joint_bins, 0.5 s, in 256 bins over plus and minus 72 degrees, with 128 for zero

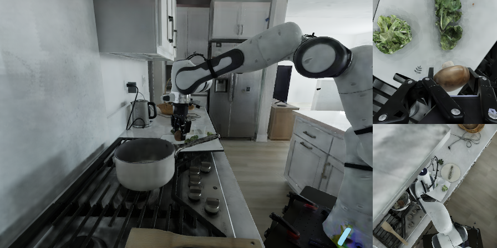R joints 28 26 -13 -90 7 116 -69, 650 200 105, 1 1 -100, -99 16 -1, 53. Camera 50 744 421, 68 -67 -30, -69 -72 2

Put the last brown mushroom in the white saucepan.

128 127 127 134 128 121 129 155
